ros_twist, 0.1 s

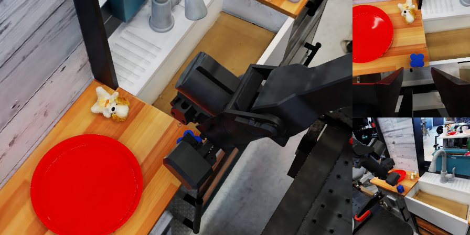R 465 27 96, 43 -5 -90, -11 -99 0, 48. Camera 297 356 856, 26 -39 -88, -84 -55 0

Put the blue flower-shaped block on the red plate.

twist: {linear: {x: 0.015, y: -0.014, z: -0.082}, angular: {x: 0.00, y: 0.00, z: 0.00}}
gripper: {position: 0.048}
